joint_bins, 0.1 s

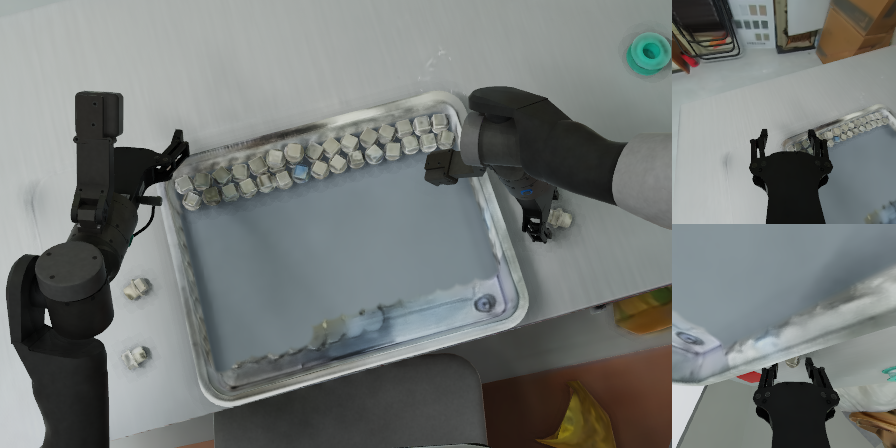R joints 84 28 -127 -81 40 68 39, 369 -285 29, -13 -40 -91, 95 -31 0, 48. L joints 8 16 0 -125 -19 62 1, 462 221 200, 79 -13 -60, -17 -99 -1, 72. Camera 127 22 1134, 22 -2 -98, -8 -100 0

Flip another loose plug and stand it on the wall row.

127 128 128 129 128 127 128 149 128 128 128 128 128 128 128 255
